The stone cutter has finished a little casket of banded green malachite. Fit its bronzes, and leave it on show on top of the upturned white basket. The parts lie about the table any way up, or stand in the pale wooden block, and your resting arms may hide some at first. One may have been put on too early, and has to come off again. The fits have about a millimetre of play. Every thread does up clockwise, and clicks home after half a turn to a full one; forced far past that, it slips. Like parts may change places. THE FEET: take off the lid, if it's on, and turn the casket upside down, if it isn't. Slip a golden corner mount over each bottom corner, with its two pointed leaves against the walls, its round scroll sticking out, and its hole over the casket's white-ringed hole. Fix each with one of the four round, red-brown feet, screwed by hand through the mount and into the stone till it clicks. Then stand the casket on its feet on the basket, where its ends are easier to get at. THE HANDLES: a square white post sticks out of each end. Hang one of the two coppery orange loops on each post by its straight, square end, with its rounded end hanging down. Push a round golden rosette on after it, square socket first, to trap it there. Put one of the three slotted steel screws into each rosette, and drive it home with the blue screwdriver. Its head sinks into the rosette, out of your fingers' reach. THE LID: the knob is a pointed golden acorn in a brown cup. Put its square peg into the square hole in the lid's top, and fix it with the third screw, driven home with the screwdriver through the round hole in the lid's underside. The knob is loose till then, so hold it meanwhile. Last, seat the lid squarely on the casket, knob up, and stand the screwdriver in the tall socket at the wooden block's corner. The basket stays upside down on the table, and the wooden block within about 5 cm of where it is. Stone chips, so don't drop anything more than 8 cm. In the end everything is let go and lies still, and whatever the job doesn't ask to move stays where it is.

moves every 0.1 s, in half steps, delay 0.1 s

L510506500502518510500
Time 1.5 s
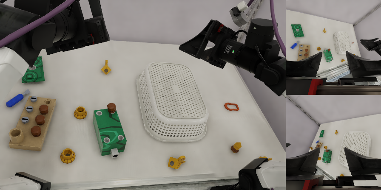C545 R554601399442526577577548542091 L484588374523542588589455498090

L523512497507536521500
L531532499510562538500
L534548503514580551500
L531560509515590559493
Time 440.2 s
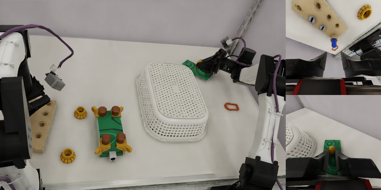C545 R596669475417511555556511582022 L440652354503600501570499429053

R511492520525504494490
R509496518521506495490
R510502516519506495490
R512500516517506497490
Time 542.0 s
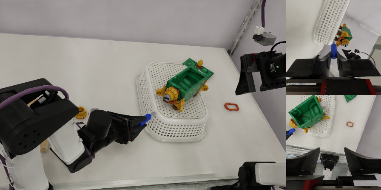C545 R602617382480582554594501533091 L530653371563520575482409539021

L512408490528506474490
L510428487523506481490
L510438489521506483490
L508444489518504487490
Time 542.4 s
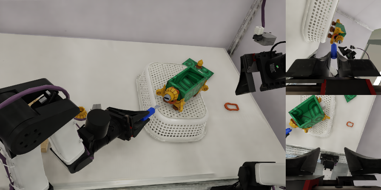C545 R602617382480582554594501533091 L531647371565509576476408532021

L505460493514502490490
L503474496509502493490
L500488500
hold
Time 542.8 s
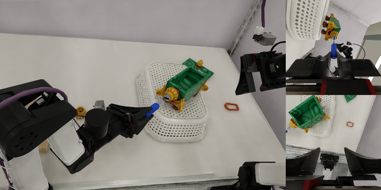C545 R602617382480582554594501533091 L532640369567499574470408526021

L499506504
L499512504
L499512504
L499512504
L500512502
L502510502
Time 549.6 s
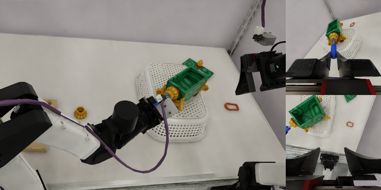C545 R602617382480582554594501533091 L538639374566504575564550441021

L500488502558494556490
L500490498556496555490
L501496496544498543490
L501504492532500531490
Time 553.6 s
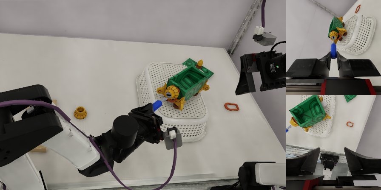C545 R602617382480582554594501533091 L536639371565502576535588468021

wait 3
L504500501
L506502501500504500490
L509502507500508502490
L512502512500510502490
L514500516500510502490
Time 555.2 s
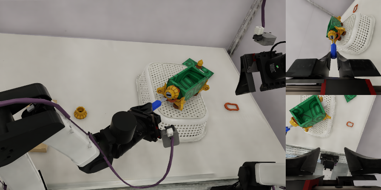C545 R602617382480582554594501533091 L535641373568504574533588465021

L512486512
L510488512
L507492507
L502496502
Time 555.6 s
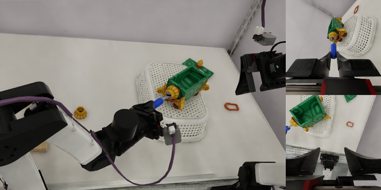C545 R602617382480582554594501533091 L537640374568503573533588465021

hold
L500496500
hold
L500496500
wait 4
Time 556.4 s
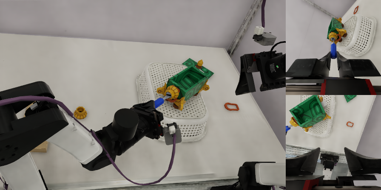C545 R602617382480582554594501533091 L537640374568503573533588466021

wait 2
L500498502
L504498503
L505498507500500500490
L506498511
L504500511
L502502510
L501502506
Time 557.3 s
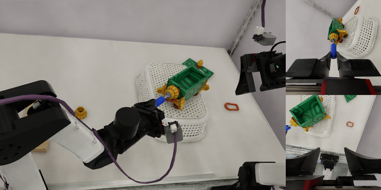C545 R602617382480582554594501533091 L538639375568503573533588466021

L499502506
L499502504
L499502504
L499502504
L499502504
hold
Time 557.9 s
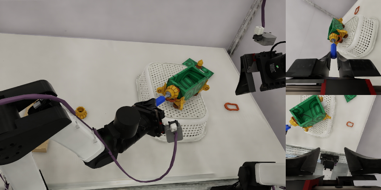C545 R602617382480582554594501533091 L538639376568503573533588466021

hold
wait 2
L500494500516500515490
L498484502534498530490
L500484500548498542490
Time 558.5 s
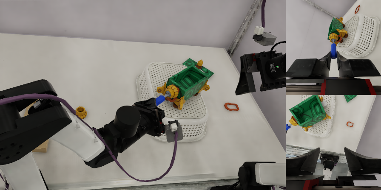C545 R602617382480582554594501533091 L538639376568503573528591469021

L500482498559498550490
L501484496561500552490
L497486493561498552490
L495496491546500542490
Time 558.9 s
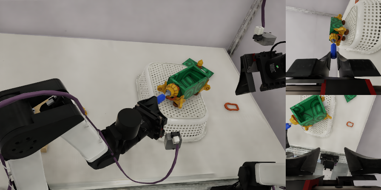C545 R602617382480582554594501533091 L538639378568503573508599489021

L494508489535500534490
L492510489521500521490
L490510486514500514490
L490510488507498509490
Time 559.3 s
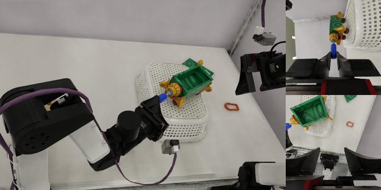C545 R602617382480582554594501533091 L539639378569501573493600505021

L488510488505498507490
L488510488503498505490
L487512490503498505490
L487510492
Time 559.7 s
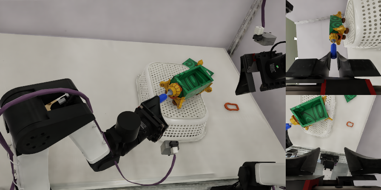C545 R602617382480582554594501533091 L539639377569500573492599507021

L491510495
L494508497
L496508497
L498508500
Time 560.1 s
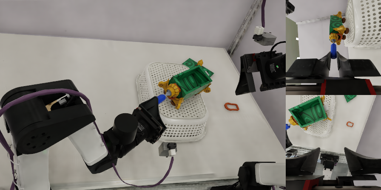C545 R602617382480582554594501533091 L538639377569500573491599509021

L498508500
L498508502
L498508502
L498508502
L500508500
L498508500
L498508502
L498508500
L500506500
L500506500
L502510502490504496490
L504514503485508492490
L499516506478512486490
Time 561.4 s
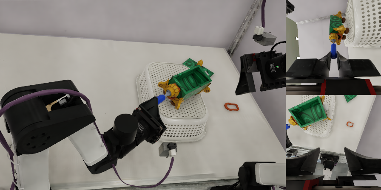C545 R602617382480582554594501533091 L538639377568499573492599508021

L499518508472516485490
L496518510470518485490
L498516510470518485490
L496510510476514488490
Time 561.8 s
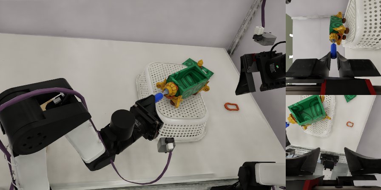C545 R602617382480582554594501533091 L536640379569500572500600499021

L496504510481512491490
L502504502486510496490
L504504501490508496490
L506504499492508497490
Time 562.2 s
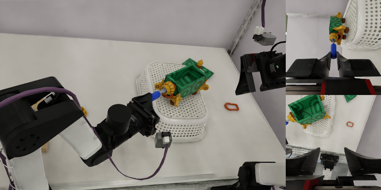C545 R602617382480582554594501533091 L534640381571502571504600493021

L506504499492508497490
L506504499492508497490
L506504499492508497490
L506504499494506499490
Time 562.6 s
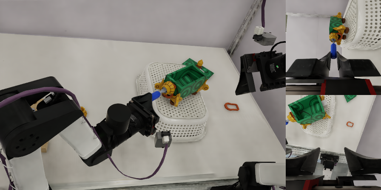C545 R602617382480582554594501533091 L534640381571502570505600492021

L507504497496506499490
L506504499
L506504499
L505502497
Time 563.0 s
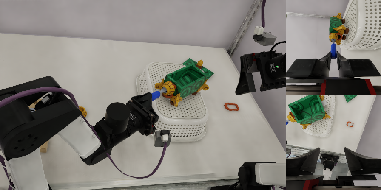C545 R602617382480582554594501533091 L534640381572502569506599491021

L505502497
L504502499
L504502499
L504502499
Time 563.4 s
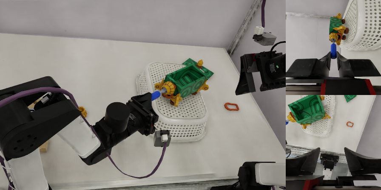C545 R602617382480582554594501533091 L534640381572502569506599490021

L504498499511500508490
L504492499520500513490
L504494499529500521490
L502496500534500526490
L502502500531500523490
L500510500525500522490
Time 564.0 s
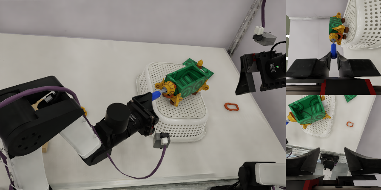C545 R602617382480582554594501533091 L535640381572502569499600498021

L498510498518500517490
L498508498512500512490
L499508496511500510490
L499508496509500509490
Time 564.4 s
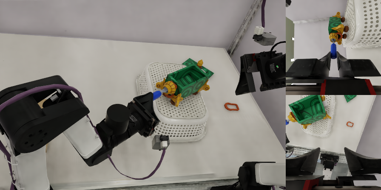C545 R602617382480582554594501533091 L535640381573501569495600504021

L499508496509500509490
L499508496507500507490
L499508496507500507490
L496508497503500505490
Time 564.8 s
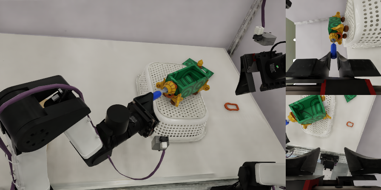C545 R602617382480582554594501533091 L535640381573501569493600507021

L496506497
L496506499
L498508498
L496506499
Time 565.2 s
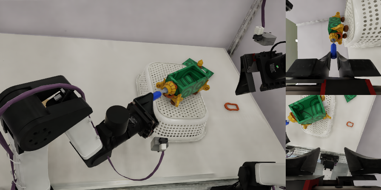C545 R602617382480582554594501533091 L535640381573500569492599508021

L498506500
L498506500
L500504500
L498504500
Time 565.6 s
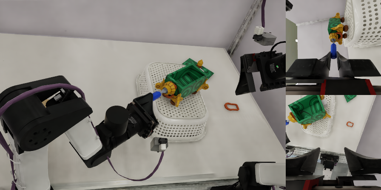C545 R602617382480582554594501533091 L535640381573500569491599508021

L498504502
L500504500
L500504500
L500504498
L500504500
hold
L500504500494498497490
L498504502491498495490
L498502502491498493490
L500502502491500493490
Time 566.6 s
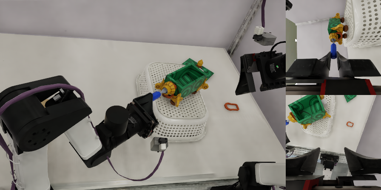C545 R602617382480582554594501533091 L534640381573501569493600507021

L500502502495500495490
hold
L498500498
L497500495
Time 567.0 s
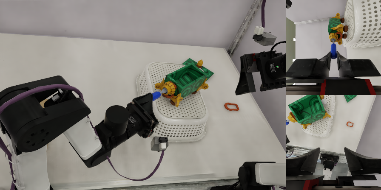C545 R602617382480582554594501533091 L534640381573501569494600505021

L487500490
L480500485
L482506487496498499490
L489476492505498493490
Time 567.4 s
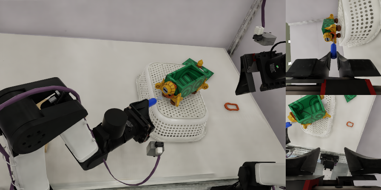C545 R602617382480582554594501533091 L531652377572516568483598494021

L481466493503494496490
L464484486493490507490
L399498460471474532490
L345510441451458553490
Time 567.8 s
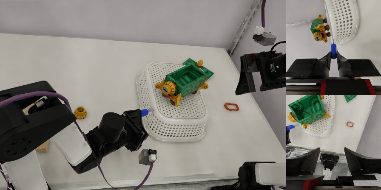C545 R602617382480582554594501533091 L525658373568531567473595483021

L318466437447448554490
L310440436445444556490
L317430441439444555490
L317410441437446551490
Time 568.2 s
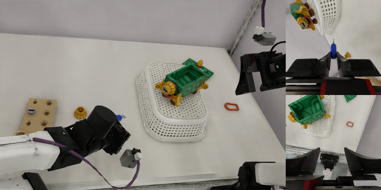C545 R602617382480582554594501533091 L503652364544560566459579455021

L321418444435448540490
L337442444432456532490
L352478449426460523490
L367492457423466512490
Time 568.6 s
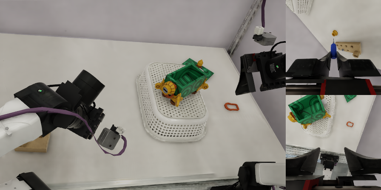C545 R602617382480582554594501533091 L474642356511587548466549419021

L367494473428464507490
L364492487437466504490
L374500505451470504490
L382506520463474506490
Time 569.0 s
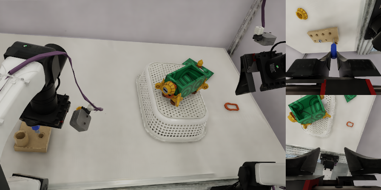C545 R602617382480582554594501533091 L450645348498600504495504400021

L426514535485488504490
L457518542503498505490
L480506548517506505490
L486498548521508505490
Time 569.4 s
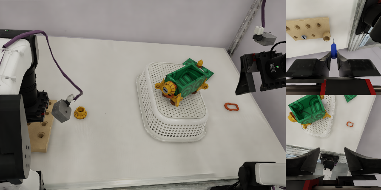C545 R602617382480582554594501533091 L442650346499599487505487401021

L486492552523508506490
L487490555525510506490
L487490555525510506490
L487490555525510506490
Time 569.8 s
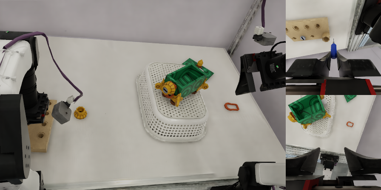C545 R602617382480582554594501533091 L442650346499599487504487401021

L488490549523508506490
L490490541519504505490
L491490533515502504490
L494490523512500504490
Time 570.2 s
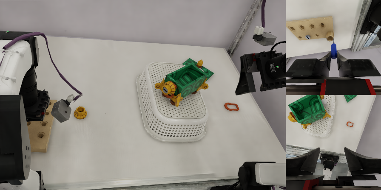C545 R602617382480582554594501533091 L442650350498600494501494400021

L496492515508500503490
L497494506
hold
hold
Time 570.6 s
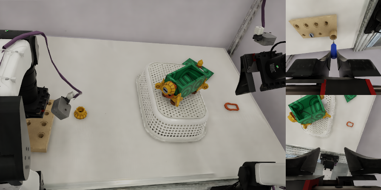C545 R602617382480582554594501533091 L441649352497600498501498400021

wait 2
L508500501501492496490
L514500504503484492490
L511502508505486495490
L509508507503490496490
L507516505503494496490
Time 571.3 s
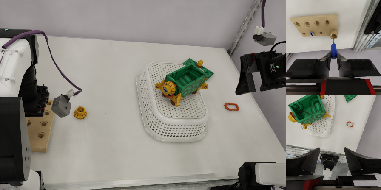C545 R602617382480582554594501533091 L441649353496600499505500400021

L507524507
L510534504
L510542500
L511546496497498495490
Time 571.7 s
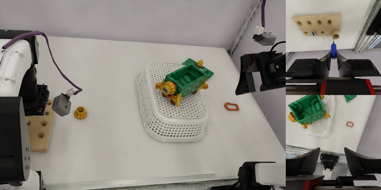C545 R602617382480582554594501533091 L441650354496600501505502400021

L511546496
L511546494497498495490
L511550494495498495490
L511552494491498495490
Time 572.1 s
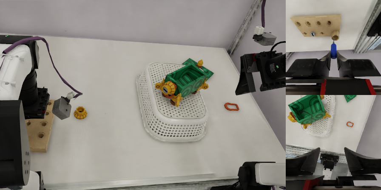C545 R602617382480582554594501533091 L441651354495600504505504400021

L511554492489498494490
L511554492489498492490
L511554492489498492490
L511554492487498492490
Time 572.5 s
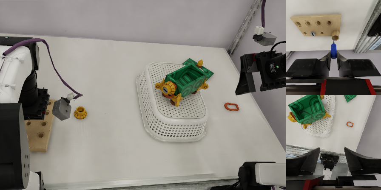C545 R602617382480582554594501533091 L441651353495600505505505400021

L513554492487498492490
L513554492487498492490
L513554492487498492490
L513554492487498490490
L515554492487498490490
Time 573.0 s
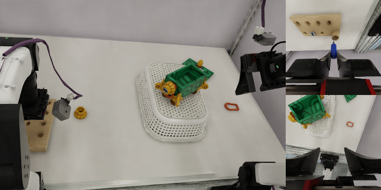C545 R602617382480582554594501533091 L440651353494600505505505400021

L515554492487498490490
L515554492487498490490
L515554492487498490490
L517554493488498488490
L517554493488498488490
L500500500500500500490
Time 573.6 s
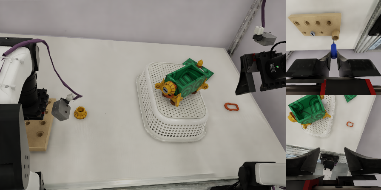C545 R602617382480582554594501533091 L440651353493600504505505400021

hold
hold
hold
hold
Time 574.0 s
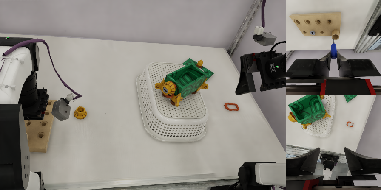C545 R602617382480582554594501533091 L440651353493600505505505400021

hold
L507498493495500495490
L514494486489498490490
L516494488488498488490
L518498491486498486490
L516506490488498488490
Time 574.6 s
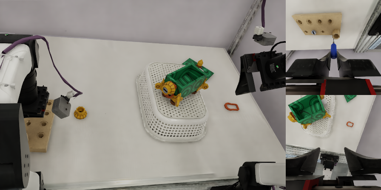C545 R602617382480582554594501533091 L441649354495600504505504400021

L512508488489500490490
L510506487491500495490
L508506489493500495490
L508506489493500495490
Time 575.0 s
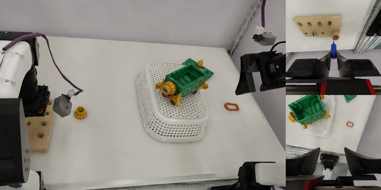C545 R602617382480582554594501533091 L441650354497600502505502400021

L505506491493498495490
L505504493494500497490
L503502496
hold
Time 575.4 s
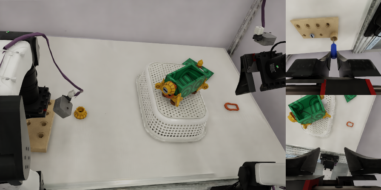C545 R602617382480582554594501533091 L442650353499600499505499400021

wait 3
L499502504
L499506508504500501490
L499516508
L498526510
L501536506
L501544504
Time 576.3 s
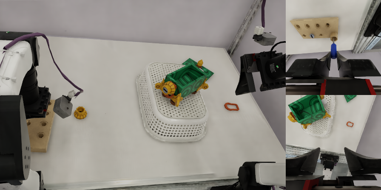C545 R602617382480582554594501533091 L442652353499600499505499400021

L502544500
L500540502500498500490
L500532500
L500526498500498500490
